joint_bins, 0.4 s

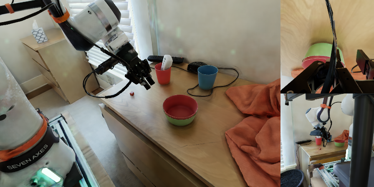R joints 14 7 5 -149 -61 135 137, 409 25 87, 17 -59 -79, 91 39 -10, 32. Camera 115 -388 442, 40 68 -61, 78 -60 -16

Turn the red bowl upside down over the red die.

132 143 121 138 103 102 140 77
